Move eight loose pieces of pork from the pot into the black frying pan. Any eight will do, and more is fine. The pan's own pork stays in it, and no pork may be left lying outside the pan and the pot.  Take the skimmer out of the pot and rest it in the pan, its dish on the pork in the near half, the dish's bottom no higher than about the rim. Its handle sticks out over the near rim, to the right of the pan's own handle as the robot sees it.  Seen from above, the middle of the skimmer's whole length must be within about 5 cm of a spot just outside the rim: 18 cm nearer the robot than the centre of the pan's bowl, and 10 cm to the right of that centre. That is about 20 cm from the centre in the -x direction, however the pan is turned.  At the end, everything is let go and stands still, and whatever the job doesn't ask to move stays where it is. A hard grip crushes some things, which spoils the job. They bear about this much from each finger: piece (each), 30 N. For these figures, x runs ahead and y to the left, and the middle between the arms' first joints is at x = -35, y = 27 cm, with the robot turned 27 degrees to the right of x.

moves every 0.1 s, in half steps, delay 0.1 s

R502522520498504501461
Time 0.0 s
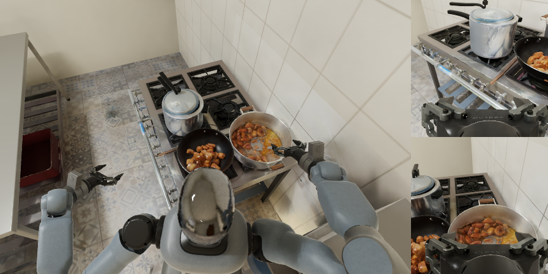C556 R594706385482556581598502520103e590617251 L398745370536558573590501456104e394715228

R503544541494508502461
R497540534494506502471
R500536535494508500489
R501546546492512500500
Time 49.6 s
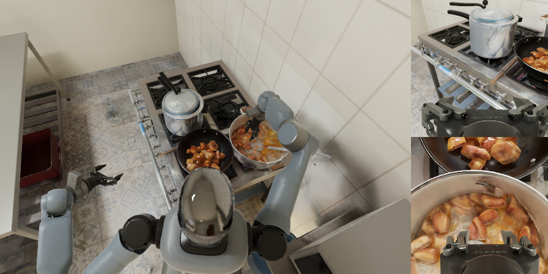C556 R574770433485599496466498594057e591659353 L398745370536558573590501456104e394715228

R518518503
R517520501499498498500
R515516502
R514512504500498500500
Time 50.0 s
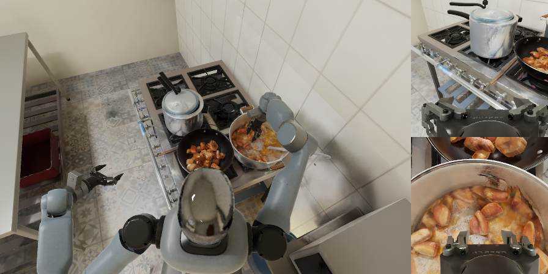C556 R577773433486599495464499593057e592662354 L398745370536558573590501456104e394715228

R511512503
R511510503499498498500
R511510501
R509510502
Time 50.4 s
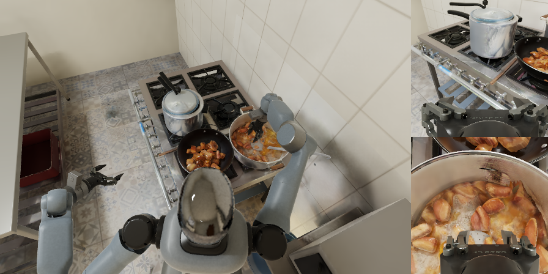C556 R579775434486599495462500593057e592664355 L398745370536558573590501456104e394715228

R504508501
R502504501
hold
hold
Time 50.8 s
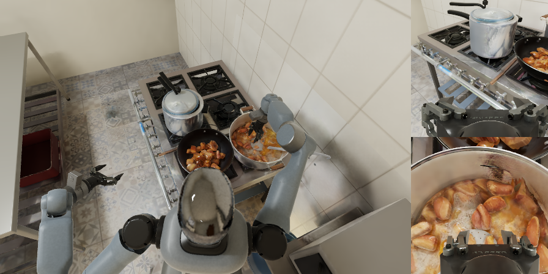C556 R580776434487599495462500592057e592665355 L398745370536558573590501456104e394715228

R491512498
R484526494
R480540489
R485542490
R490536493
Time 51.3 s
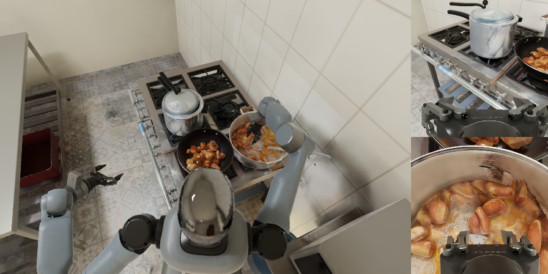C556 R578781433486599495462499593057e591666356 L398745370536558573590501456104e394715228

R493528496
R493524498
R495520497
R498516499
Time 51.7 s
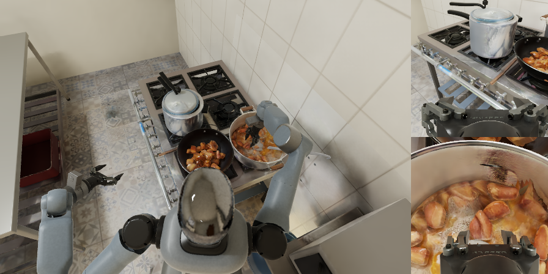C556 R577787432486599495462500593057e591669357 L398745370536558573590501456104e394715228

R496514499
R496516499
R496516499
R498512499
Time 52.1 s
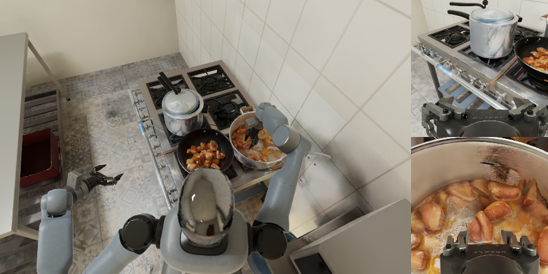C556 R576790432486599495462500593057e590670358 L398745370536558573590501456104e394715228

R498504501500498500494e508508500
R498500501500498500494e508506498
R496500501500500500488
R496500501500500500488
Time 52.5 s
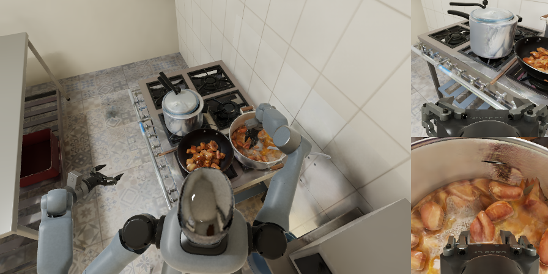C556 R576791432487599495461500592051e591672358 L398745370536558573590501456104e394715228

R496500501500500500488
R498500501500500500488
R498500501500500500488
R498500501500500500488
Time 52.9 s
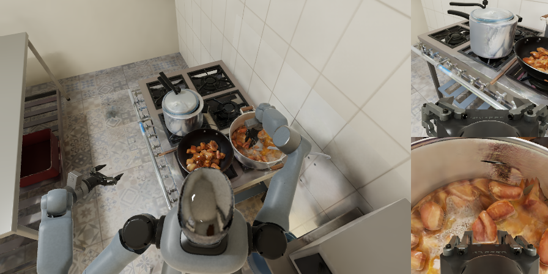C556 R576791432487599495461500592041e591672358 L398745370536558573590501456104e394715228

R498500501500500500488
R498500501500500500494
R498500501500500500494
R500500500500500500494
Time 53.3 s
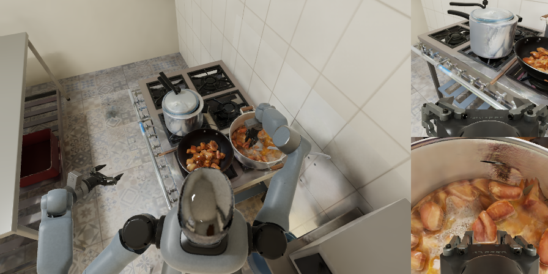C556 R576791432487599495461500592040e591671358 L398745370536558573590501456104e394715228

R500500500500500500504
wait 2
R493488491
R487474483
R477454479
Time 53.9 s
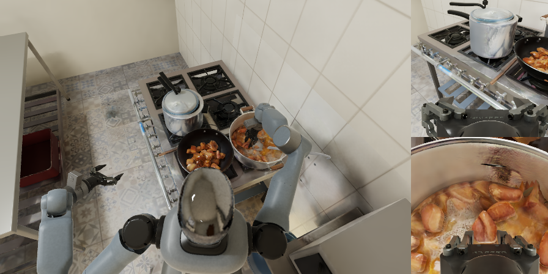C556 R575790431487599494462500592040e591670357 L398745370536558573590501456104e394715228

R471442479501502502500
R453424482499506504500
R440412486499508504500
R430406495499510504500
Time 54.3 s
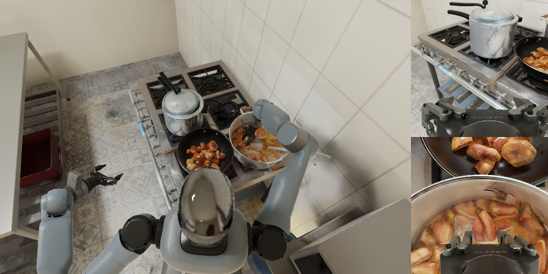C556 R568777427485599495465500594040e591660353 L398745370536558573590501456104e394715228

R425408499500512506500
R421428502500512506500
R419442500499512504500
R422478497497510505500
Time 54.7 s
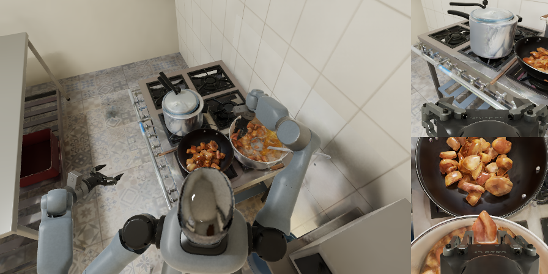C556 R552760427481598496474499597040e588651351 L398745370536558573590501456104e394715228

R427502500499508504500
R452514499499506502500
R458528498499504502500
R461546501499508504500
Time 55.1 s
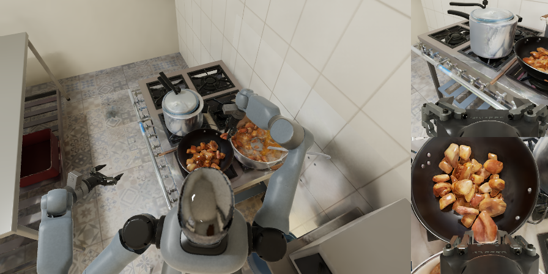C556 R538760427478597496479499598040e583651353 L398745370536558573590501456104e394715228

R465542495499506502500e506530515
R477546494499504502500e510534514
R479550500499506504500
R487554498499506502500
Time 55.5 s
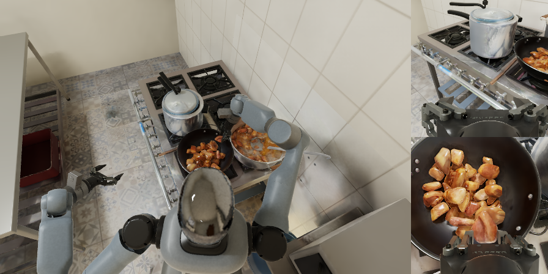C556 R532771427475597497485499599040e583657356 L398745370536558573590501456104e394715228

R491530498
R493522498
R492522500e510526507
R493526498e513530509
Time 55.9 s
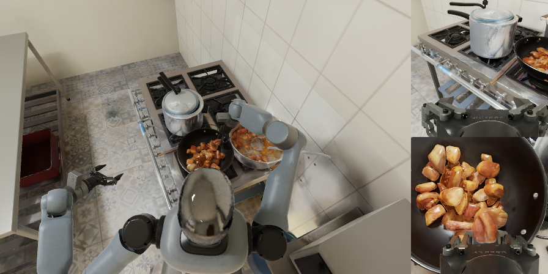C556 R530777427475597497485499599040e582661357 L398745370536558573590501456104e394715228

R494520500499502502500
R497514503
R499512502
R496512501
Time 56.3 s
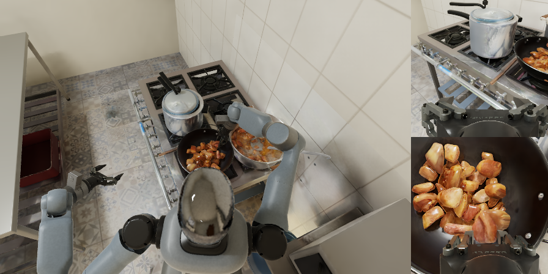C556 R529781427474597496486500599040e584665359 L398745370536558573590501456104e394715228

R496514501
R498514501e511522503
R501508502e517520501
R500502500499502502514
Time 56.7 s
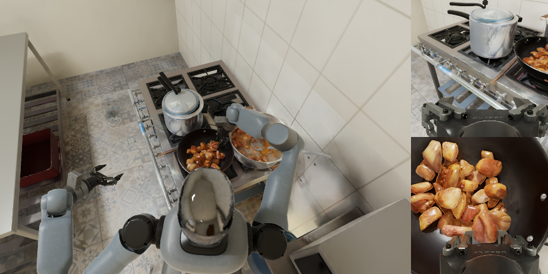C556 R528783427475597497486500599040e584667359 L398745370536558573590501456104e394715228

R501498502500502500509
R502498501500502500506
R502500501
hold
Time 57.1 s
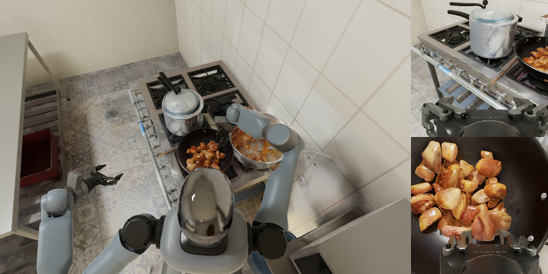C556 R528784427474597497486500599049e585669359 L398745370536558573590501456104e394715228

hold
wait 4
R512468499
R524436495
R544416494501494502500
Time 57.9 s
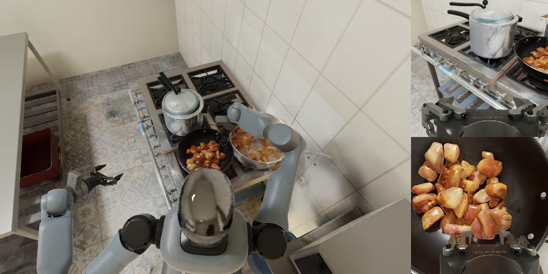C556 R529780426474596496487500599049e587667358 L398745370536558573590501456104e394715228

R556418486501486502500
R571426486501484502500
R574430483499482504500
R574454483497484503500
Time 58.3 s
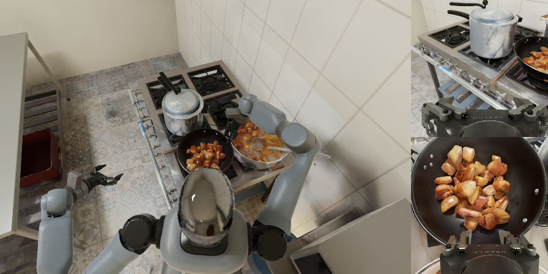C556 R541763424472596493477500597049e595659352 L398745370536558573590501456104e394715228

R571474486499486502500
R545490491501490502500e509488487
R547504491499490502500e506492492
R558514485499486502500
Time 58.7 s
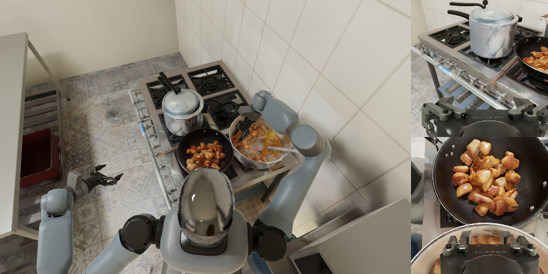C556 R553758421470595489467500594049e600657347 L398745370536558573590501456104e394715228

R549514490498492501500
R549518488498492501500
R554524485499484502500
R549520488498492501500e506504498
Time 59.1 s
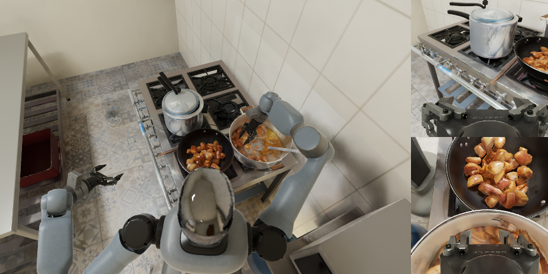C556 R563761418469594486459500591049e603659346 L398745370536558573590501456104e394715228

R547522489498492501500e500502500
R552524487501486502500
R547522491498494501500
R542526488498494501500
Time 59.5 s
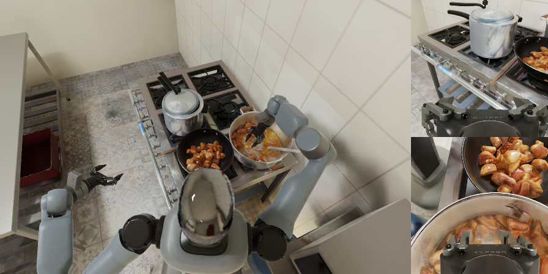C556 R574767415468593483452500588049e606661346 L398745370536558573590501456104e394715228

R539524491501492502500
R543526490498494501500
R527516492
R517518495
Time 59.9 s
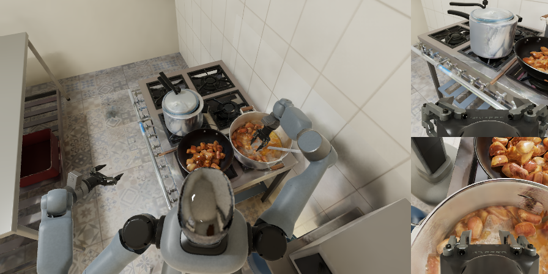C556 R580770414468593481448500585049e608665346 L398745370536558573590501456104e394715228

R515520496
R517522493500498500500
R513518494
R511514495
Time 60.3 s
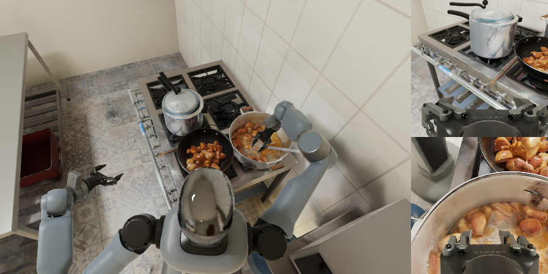C556 R583774413468593481447499585049e609667346 L398745370536558573590501456104e394715228

R511514495
R511514495498498499500
R511514495
R508510498
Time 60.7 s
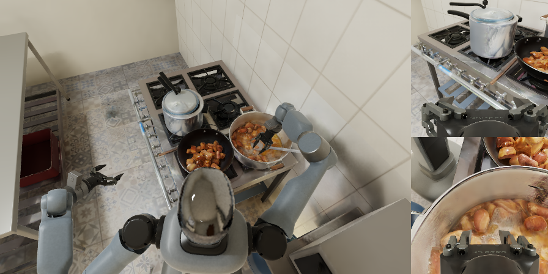C556 R584776412468593480447500585049e610668346 L398745370536558573590501456104e394715228

R504506499e508508498
Re507508496
hold
hold
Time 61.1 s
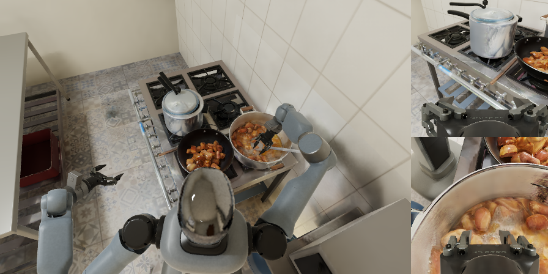C556 R585777412468593480447500585049e610669346 L398745370536558573590501456104e394715228

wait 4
R490510493
R481520485
R476532480
R481534485
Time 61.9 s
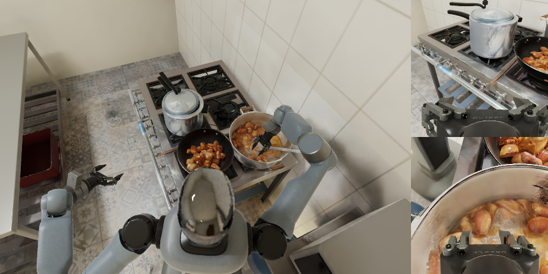C556 R582781411468593480447500585049e611670346 L398745370536558573590501456104e394715228

R485532485
R488528489
R490522493e508516500
R492520494e510518497
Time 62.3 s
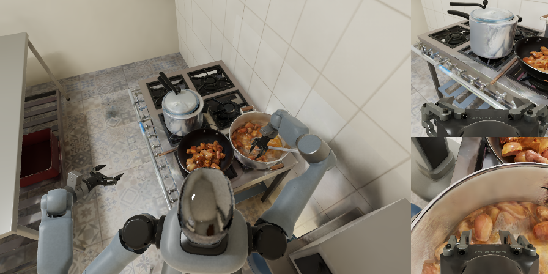C556 R580786409469593480447500585049e611671346 L398745370536558573590501456104e394715228

R492514494
R493514496
R493514496
R493514496
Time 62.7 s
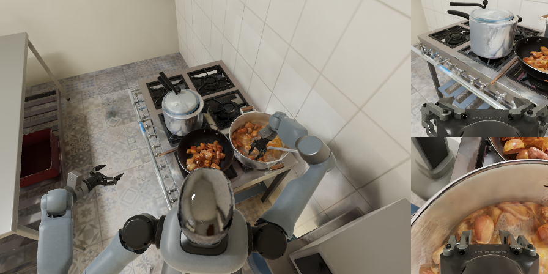C556 R579789408469593480447500585049e612673346 L398745370536558573590501456104e394715228

R494510495
R497506497501498502494e507510496
R498502499501498502494e509508495
R498500499500500500488
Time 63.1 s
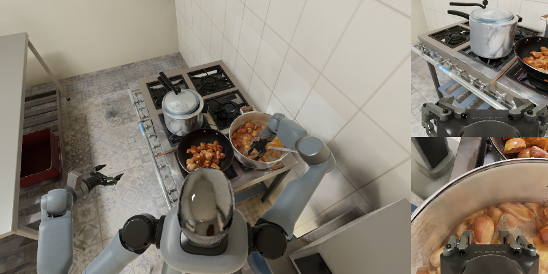C556 R579791408468593480446500584046e612675346 L398745370536558573590501456104e394715228

R498500501500500500488
R498500499500500500488
R498500501500500500488
R500500500500500500488
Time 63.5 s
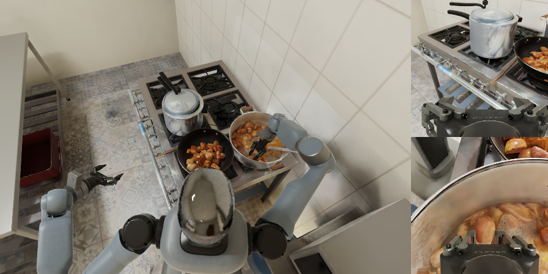C556 R579791408468593480446500584033e613675346 L398745370536558573590501456104e394715228

R500500500500500500488
R500500500500500500488
R500500500500500500494
R500500500500500500494
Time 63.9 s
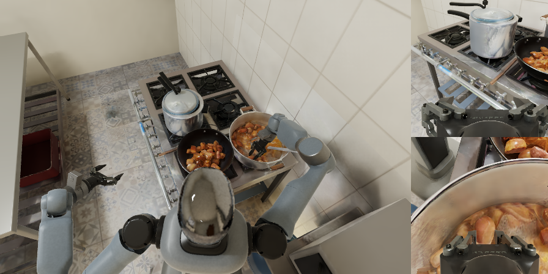C556 R578791408468593480446500584030e613675346 L398745370536558573590501456104e394715228

R500500500500500500494
R500500500500500500504
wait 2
R494484502
R490470501
R480450504
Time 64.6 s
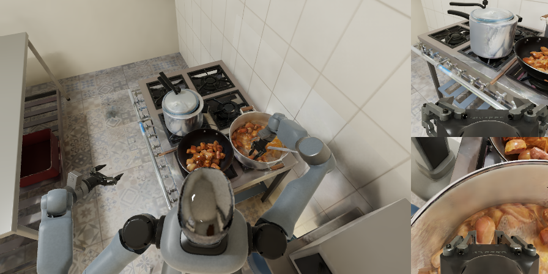C556 R578789408468593480446500584031e613674346 L398745370536558573590501456104e394715228

R474440503501502502500
R463422509502510506500
R457410508500518508500
R446408509501522510500
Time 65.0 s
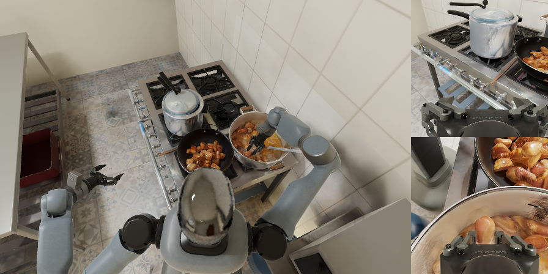C556 R572776409465592482451499587031e613667343 L398745370536558573590501456104e394715228

R436412510499526511500e494446479
R431438507499524511500e486454487
R436462510500520508500
R456484500497514505500
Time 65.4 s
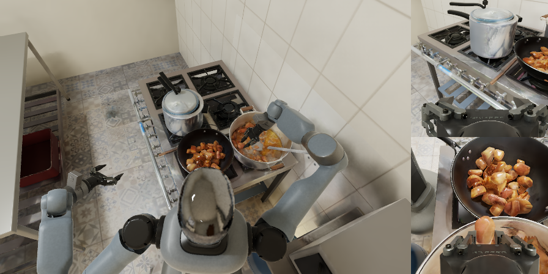C556 R557760412454588490470496595031e613659339 L398745370536558573590501456104e394715228

R451494504500516506500
R432496511500522508500
R447500503498514507500
R449506502500514506500
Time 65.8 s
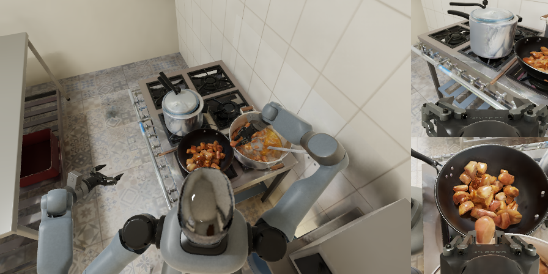C556 R547759413450586495482496598031e612657339 L398745370536558573590501456104e394715228

R438512509498522509500
R448510498498514507500e490496507
R449514502500514506500e488496508
R440518509498520509500
